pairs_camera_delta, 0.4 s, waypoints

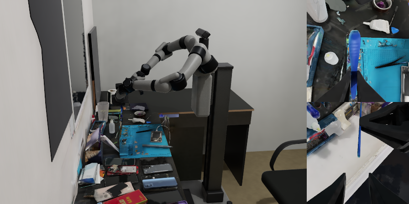R -207 -59 1916, -61 71 -34, 1 -43 -90, 31. L -205 21 1862, -1 47 88, 99 -10 7, 8. Camera 872, 0 -94 -34

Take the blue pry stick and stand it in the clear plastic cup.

R: position x=+6 y=+2 z=-6 rotation rx=-0.8 ry=-1.5 rz=+0.3 grip=+1 | L: position x=-9 y=-14 z=+11 rotation rx=+2.6 ry=-0.6 rz=+0.1 grip=-4
